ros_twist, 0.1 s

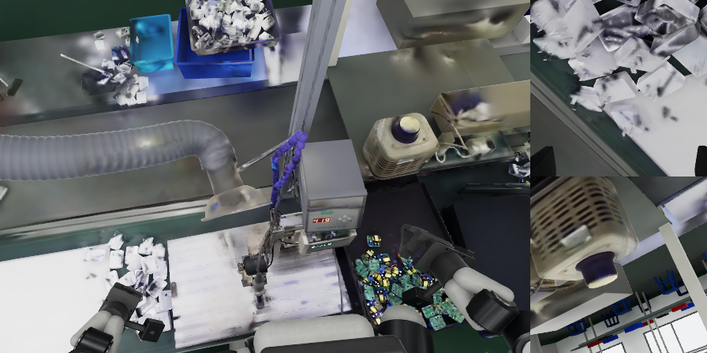R 195 -268 362, 76 -4 -64, 35 86 37, 89. L 157 411 180, 42 13 -90, -80 53 -29, 59. Camera 24 81 1063, 44 -4 -90, -10 -100 0

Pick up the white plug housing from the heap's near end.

right_twist: {linear: {x: 0.000, y: 0.000, z: 0.000}, angular: {x: 0.00, y: 0.00, z: 0.00}}
right_gripper: {position: 0.089}
left_twist: {linear: {x: -0.071, y: -0.017, z: -0.087}, angular: {x: 0.46, y: 0.20, z: -0.48}}
left_gripper: {position: 0.060}
